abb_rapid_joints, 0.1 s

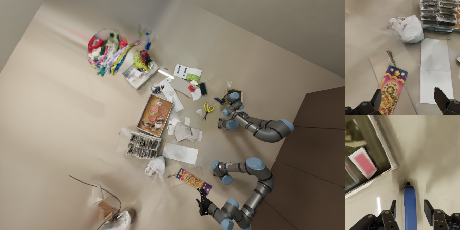R joints -139 -75 -149 -46 90 -206, 76 -598 39, -1 0 -100, 40 92 0, 50. L joints -45 -54 -110 -85 70 41, 378 364 423, 48 -1 -88, -1 -100 1, 88. Camera 680 -280 1434, 1 -4 -100, -99 -12 0
T_ROB_R: MoveAbsJ [-138.8,-74.7,-149.0,-46.4,89.9,-205.7], vmax, fine, tool0;
T_ROB_R: g_MoveTo 49.7;
T_ROB_L: MoveAbsJ [-45.1,-53.9,-109.9,-85.4,70.0,41.1], vmax, fine, tool0;
T_ROB_L: g_MoveTo 87.6;

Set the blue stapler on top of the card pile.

T_ROB_R: MoveAbsJ [-138.8,-78.0,-150.5,-41.5,89.9,-205.7], vmax, fine, tool0;
T_ROB_R: g_MoveTo 23.3;
